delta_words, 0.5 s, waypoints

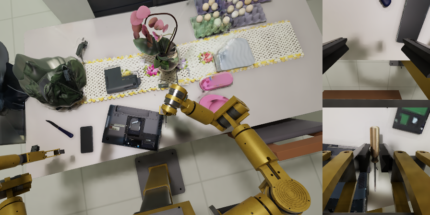R 31 985 162, 1 99 14, 100 0 -7, 16. L -578 918 -80, 2 100 2, 97 -2 24, 91. Camera 1052, 0 98 19, 100 0 0

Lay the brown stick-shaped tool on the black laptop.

R left 93 down 3 near 95 ccw 25 close 16 L left 2 up 1 away 1 tipaway 0
